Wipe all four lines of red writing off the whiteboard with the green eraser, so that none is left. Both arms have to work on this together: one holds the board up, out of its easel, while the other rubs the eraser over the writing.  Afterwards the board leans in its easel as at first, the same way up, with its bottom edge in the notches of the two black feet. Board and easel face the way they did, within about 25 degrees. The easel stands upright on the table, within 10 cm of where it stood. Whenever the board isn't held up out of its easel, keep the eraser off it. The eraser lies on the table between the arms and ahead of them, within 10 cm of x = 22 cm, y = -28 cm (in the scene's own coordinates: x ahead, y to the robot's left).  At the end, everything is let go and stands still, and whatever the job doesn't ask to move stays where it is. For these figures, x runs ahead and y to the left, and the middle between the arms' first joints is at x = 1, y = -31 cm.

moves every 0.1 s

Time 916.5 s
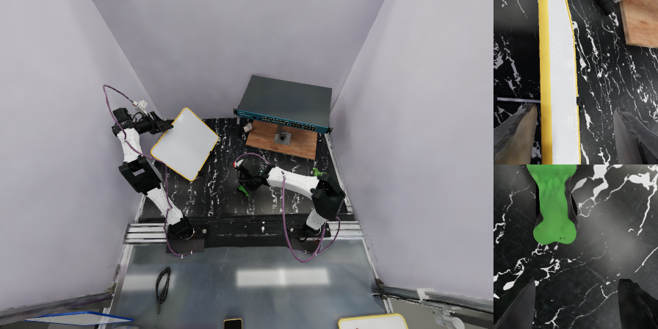C561 R500722341472592528569499573051 L393680411561534572573440467047

L486457483506498520508
L495459474501497515505
L499474476498497509500
L499482481498497506500
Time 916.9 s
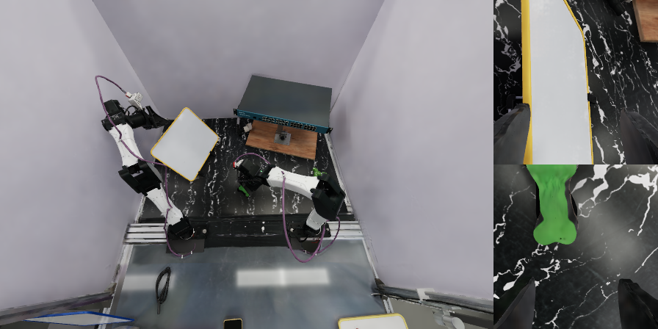C561 R500722341472592528569499573051 L392670407557538573579450464053

L497489487499497505500
L495494492499497504500
L494495494499497504500
L494495495500497504500
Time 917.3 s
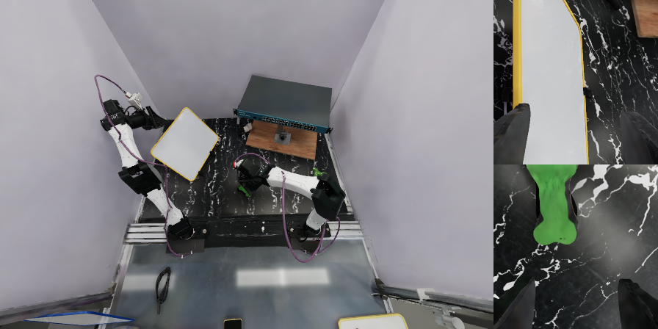C561 R500722341472592528569499573051 L393669405556540572579450465054

L494493496501497504500
L495493497501498504500
L496494498501499502500
L499496499
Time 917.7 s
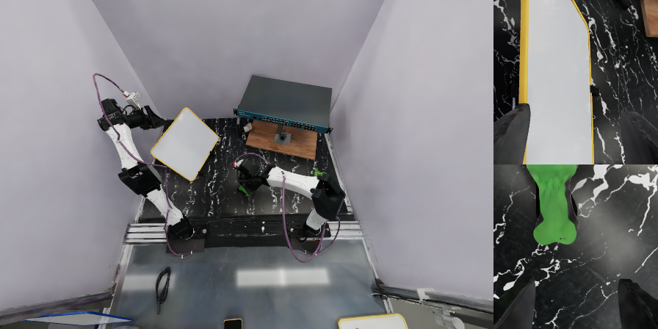C561 R500722341472592528569499573051 L391667404553541574582454466054

hold
L501504501
L501504501
L500503501
L500503501
L500503501
L500503501
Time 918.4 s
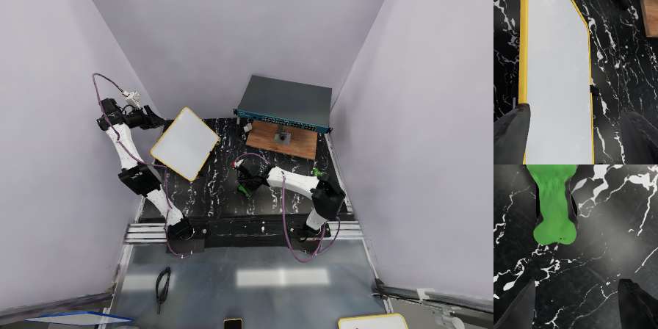C561 R500722341472592528569499573051 L391667404553541574582454466054

L500503501
L500503501
L500503501
L500503501
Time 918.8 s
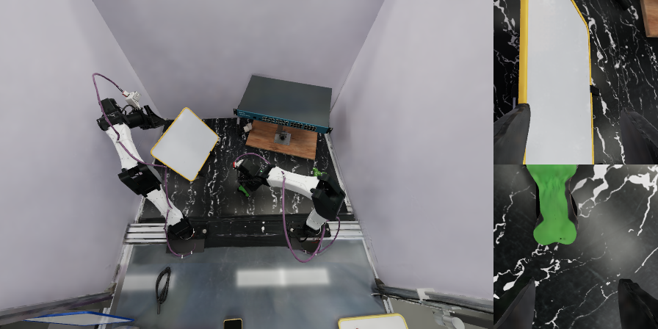C561 R500722341472592528569499573051 L391667404553541574582454466054

L500503501
L500503501
L500503501
L500503501
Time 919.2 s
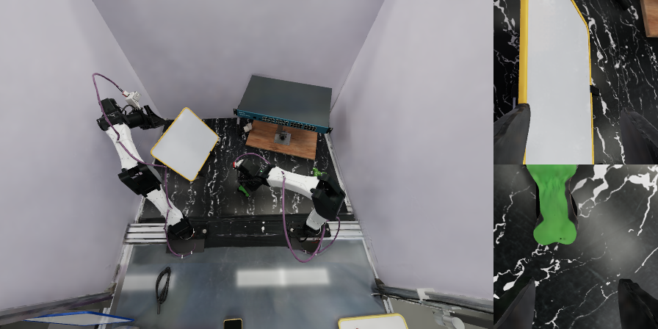C561 R500722341472592528569499573051 L391667404553541574582454466054

L500503501
L500502501
L500502501
L500502501
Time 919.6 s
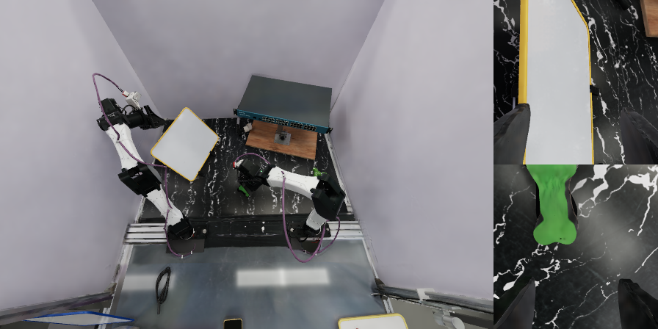C561 R500722341472592528569499573051 L391667404553541574582454466054

L500502501
done
